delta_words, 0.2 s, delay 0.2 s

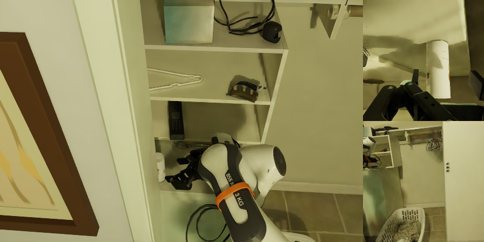R -34 762 591, -74 57 36, -45 -1 -89, 70. Camera 1643, -1 69 73, 100 1 0

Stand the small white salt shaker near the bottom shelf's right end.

R left 33 down 19 away 19 cw 2 tipright 1 open 1
